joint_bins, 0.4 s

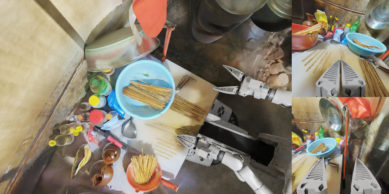R joints -144 4 10 -166 5 -25 6, 351 -266 221, 92 -1 -39, 0 -100 2, 119. L joints 117 12 24 -126 -17 2 28, 395 114 53, 91 0 -41, 13 -95 29, 2. Camera 640 61 1379, 3 -6 -100, -92 -40 0

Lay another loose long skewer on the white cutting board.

128 128 128 128 128 128 128 253 126 127 128 135 128 123 126 0
